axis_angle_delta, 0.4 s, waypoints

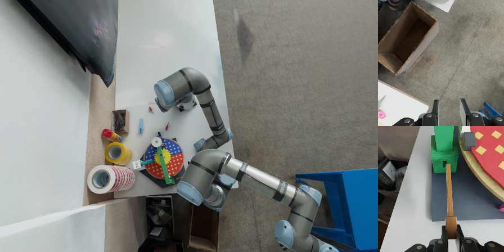R 193 209 64, 49 -4 -87, -15 -99 -3, 13. L -89 640 391, 0 -1 -100, -99 -17 0, 29. Camera 219 244 1429, -11 -24 -96, -91 42 0

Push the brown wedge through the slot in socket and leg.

right position: 0.6 0.0 -1.0; rotation: -0.99 0.10 -0.08 0.5; gripper: 0.0
left position: 0.0 0.0 0.0; rotation: -0.27 -0.74 0.62 0.1; gripper: 2.9
